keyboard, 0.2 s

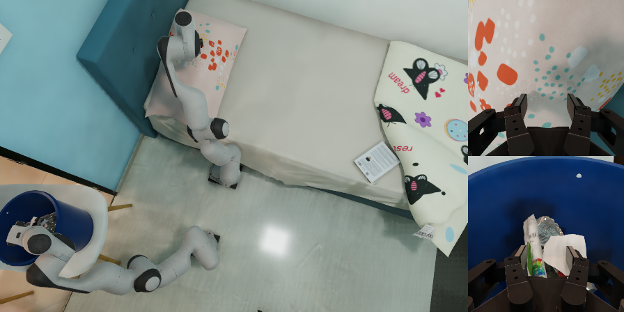R -884 1282 30, -63 76 14, 22 0 98, 51. L -226 1261 949, -6 96 27, -98 0 -21, 51. Camera 1742, 0 96 28, 100 0 0

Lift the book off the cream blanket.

R> d7 r16 s2 j1 x1 L> x1
